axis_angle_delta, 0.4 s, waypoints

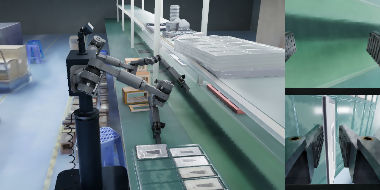R 356 -360 55, 2 -80 -60, 1 -60 80, 20. L 657 119 173, 56 -52 -64, -21 -84 50, 81. Camera 87 -1704 829, 13 93 -34, 99 -13 0

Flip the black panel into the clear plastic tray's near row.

right position: 0.1 0.0 -1.0; rotation: 1.00 -0.02 -0.03 9.4; gripper: 2.1
left gripper: 8.0
